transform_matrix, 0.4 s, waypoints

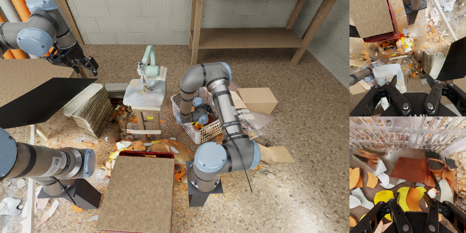R 604 -451 -445, 12 -22 -97, -87 -49 0, 72. L 371 201 246, 17 -4 -98, 25 97 0, 88. Camera -309 -191 738, 64 -2 -77, -2 -100 0
right matrix: 0.473 -0.872 0.125 0.604 -0.843 -0.489 -0.222 -0.451 0.254 0.000 -0.967 -0.445; gripper: 0.072
left matrix: -0.953 0.252 0.169 0.371 0.248 0.968 -0.044 0.201 -0.175 0.000 -0.985 0.246; gripper: 0.088

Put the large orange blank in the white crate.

right matrix: 0.484 -0.865 0.129 0.604 -0.835 -0.501 -0.225 -0.451 0.259 0.002 -0.966 -0.355
left matrix: -0.953 0.250 0.172 0.370 0.246 0.968 -0.046 0.202 -0.178 -0.002 -0.984 0.246; gripper: 0.087
